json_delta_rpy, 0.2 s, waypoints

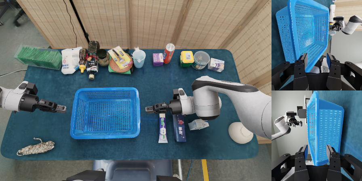R 421 -79 113, -14 97 -20, 2 -20 -98, 42. L 380 339 179, -5 -91 -41, 2 -41 91, 42. Camera 226 -19 850, 38 2 -93, 6 -100 0

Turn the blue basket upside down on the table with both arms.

{"right": {"position": {"x": 0.1, "y": -1.6, "z": 0.9}, "rotation": {"roll": 0.0, "pitch": -0.1, "yaw": -0.2}}, "left": {"position": {"x": 6.1, "y": 29.9, "z": -26.2}, "rotation": {"roll": -7.9, "pitch": -1.5, "yaw": -1.8}}}
